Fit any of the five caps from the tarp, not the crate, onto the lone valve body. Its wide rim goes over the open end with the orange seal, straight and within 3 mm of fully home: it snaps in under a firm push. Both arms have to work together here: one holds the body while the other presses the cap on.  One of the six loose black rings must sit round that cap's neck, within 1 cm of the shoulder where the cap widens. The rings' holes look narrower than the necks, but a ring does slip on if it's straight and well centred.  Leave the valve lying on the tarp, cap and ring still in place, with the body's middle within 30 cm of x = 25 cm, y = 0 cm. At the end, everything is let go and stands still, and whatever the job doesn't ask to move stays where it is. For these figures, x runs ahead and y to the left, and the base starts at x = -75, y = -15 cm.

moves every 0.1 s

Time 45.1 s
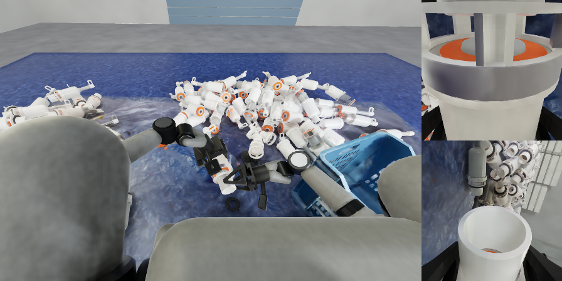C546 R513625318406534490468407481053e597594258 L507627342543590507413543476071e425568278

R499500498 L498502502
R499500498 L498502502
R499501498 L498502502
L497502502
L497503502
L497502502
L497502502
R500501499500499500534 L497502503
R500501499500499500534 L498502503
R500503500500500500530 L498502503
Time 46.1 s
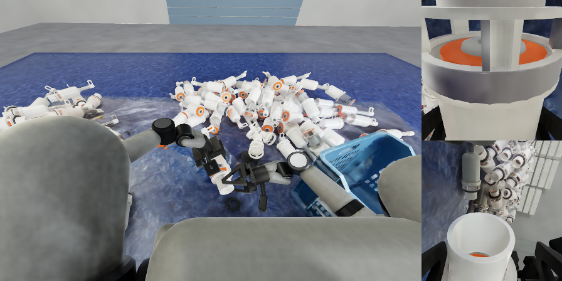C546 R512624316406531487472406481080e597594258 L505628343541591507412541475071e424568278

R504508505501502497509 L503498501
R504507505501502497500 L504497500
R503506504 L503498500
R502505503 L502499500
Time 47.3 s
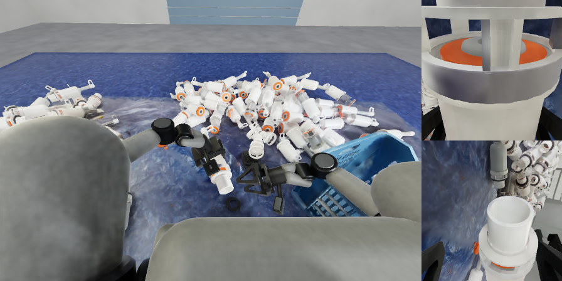C546 R525626316412548499452412494080e609583253 L505628343541591508413542473071e424568278

R499513503493510486500 L488506504495486497490
R500513504493511486500 L482510504493483496490
R501511505494510486500 L481512503493483497490
R500512504494510486500 L483510502494483496490
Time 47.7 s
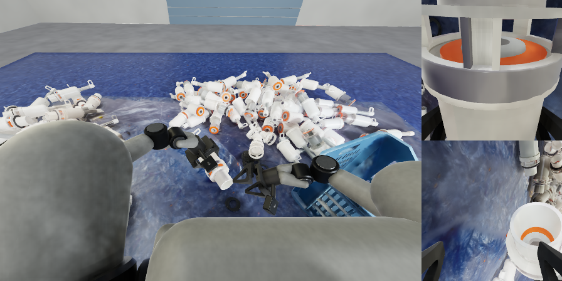C546 R526631319424564507436423510080e613578253 L499631346543590510424542451071e421568274

R500513504494510486500 L484508502494483496490
R500513503493510487500 L485507503494482496490
R500511504493511487500 L484509503494483496490
R499510505494511487500 L483510503494483496490
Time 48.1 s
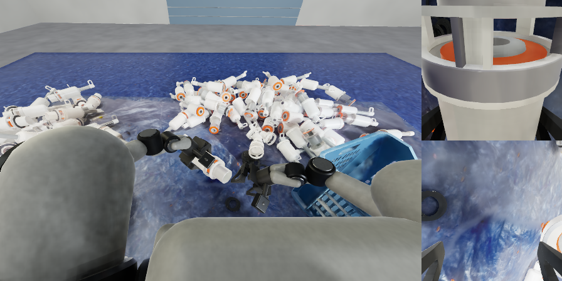C546 R526637321440579511426439528080e613577253 L493633347545588514441541430071e419567270

R498510504494510487500 L482511503494482497490
R498511504493510487500 L483509503494483497490
R496509505494510487500 L483509503494483496490
R497509506494511487500 L483509504494483496490
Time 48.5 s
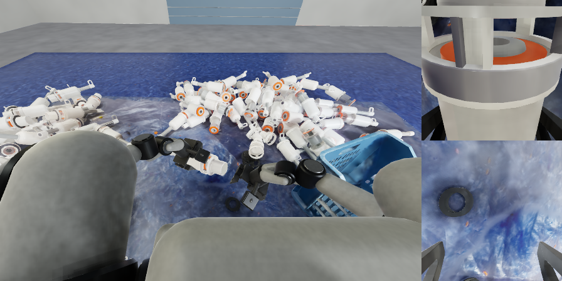C546 R527642322459590510421459545080e610580255 L487636349546587518463537415071e417567267

R497509506494511487500e489511509 L483510503494483497490
R497509506494510487500e487511512 L483509503494483497490
R499509508495510487500 L483508503494483497490
R501511508495511487500 L483509503494483497490
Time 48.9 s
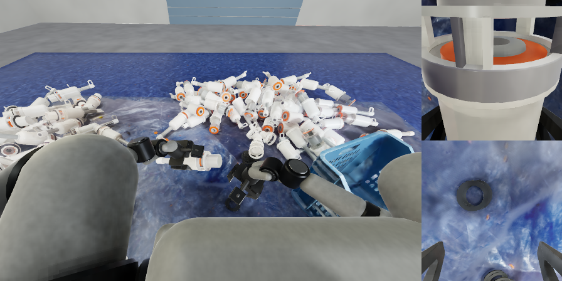C546 R527647324478597507423478560080e604585258 L480638351545587521486530406071e416567265

R498512504494511487500 L483509503494483496490
R498512505494511487500e483508520 L483510503494482496490
R497511507494510488500e484503524 L482510503494482497490
R500514508497507491500 L489508501496490499490
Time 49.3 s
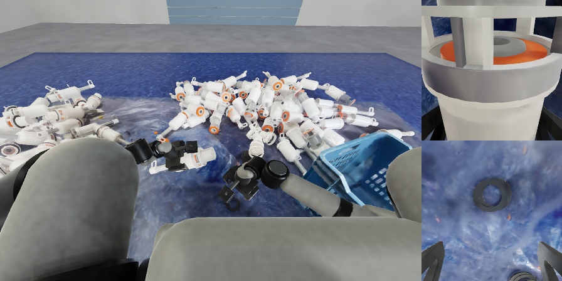C546 R527652326496600500430497572080e598589264 L474641352544586525510523403071e416569264

R499517508499505494500 L495505500499497500490
R498526500498502497500e492502510 L497503500
R498530497e494500509 L497503500
R498517501 L497503500
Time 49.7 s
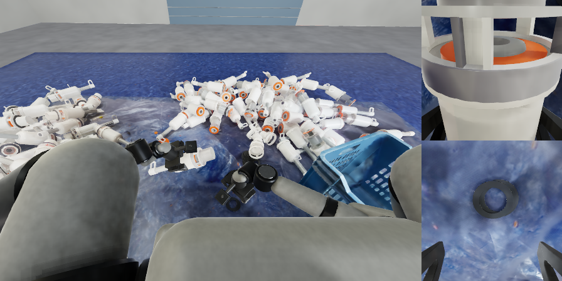C546 R528662325501600498432502574080e594590267 L474641352544586525511522403071e416569264

R500512504 L497503500
R496513504 L498502500
R498517501 L499502500
R498515500e498499506
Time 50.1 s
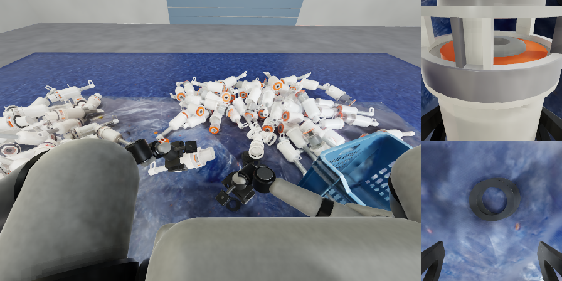C546 R528668327501600499433502574080e592591267 L474641352544586525511522403071e416569264

R497509500e499497507
R498508499
R498506504
R499506502
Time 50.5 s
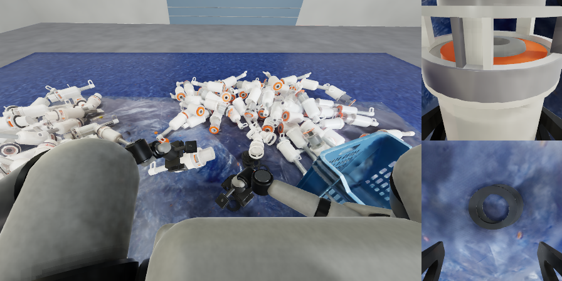C546 R528671326501600498433502574080e592591269 L474641353544586525512522403071e416569264

R498506501
R498506501
R498506501
R498505502
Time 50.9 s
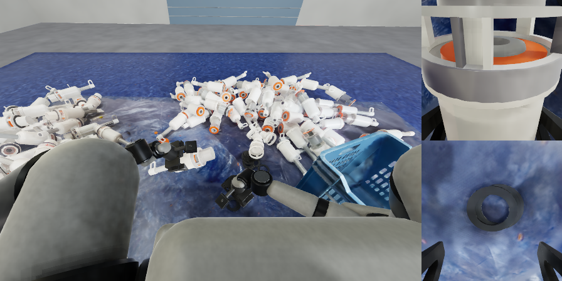C546 R528673326501600498433502574080e591591269 L474641353544586525512522403071e416569264

R498505502
R499504501
R499503501
R499502501
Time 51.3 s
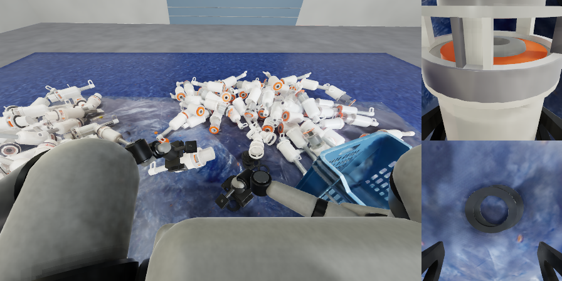C546 R528674327501600499433502574080e591591269 L474641353544586525512522403071e416569264

R499502500
R498501501
R498501500e501498503
hold
R500502499
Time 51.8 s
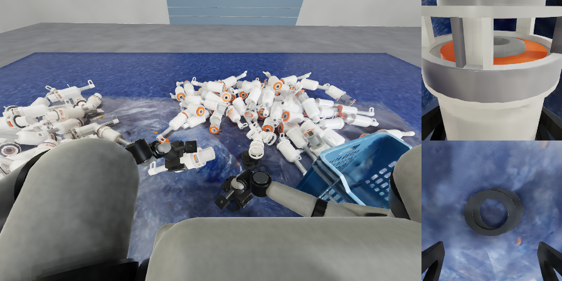C546 R527674326500600499432501574080e591591269 L474641353544586525512522403071e416569264

hold
hold
R501513500
R502525498502500501500
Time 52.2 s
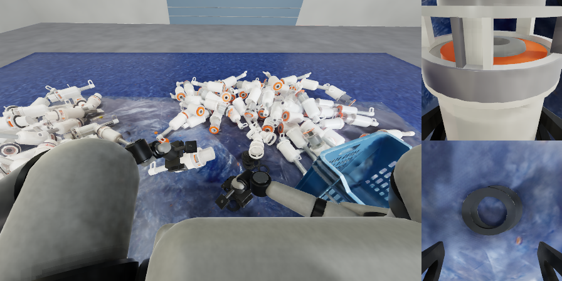C546 R528677327500600500433500574080e590592269 L474641353544586525512522403071e416569264

R503529496
R500526494
R499520498
R498514501
